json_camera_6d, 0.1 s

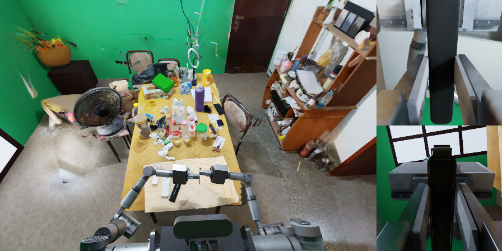R 84 301 1135, -99 -10 5, -4 75 66, 16. L 60 321 1112, 100 8 -5, 3 -75 -66, 16. Camera 1266, -2 -66 -75
{"right": {"position": [0.084, 0.301, 1.135], "rotation": [0.101, -0.653, 0.750, -0.040, 0.751, 0.659], "gripper": 0.016}, "left": {"position": [0.060, 0.321, 1.112], "rotation": [0.094, -0.654, 0.751, 0.031, -0.752, -0.659], "gripper": 0.016}}

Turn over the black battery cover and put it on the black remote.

{"right": {"position": [0.084, 0.301, 1.135], "rotation": [0.100, -0.654, 0.750, -0.038, 0.751, 0.659], "gripper": 0.056}, "left": {"position": [0.060, 0.321, 1.112], "rotation": [0.093, -0.653, 0.751, 0.031, -0.752, -0.658], "gripper": 0.010}}
